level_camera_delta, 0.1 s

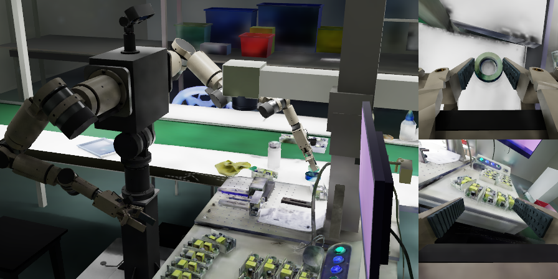R -180 756 1301, 87 38 -33, -22 -29 -93, 76. L 435 795 1865, 44 89 -8, -17 0 -99, 46. Camera 833, 0 34 94, 100 0 0

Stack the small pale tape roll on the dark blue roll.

L500504500500500500454
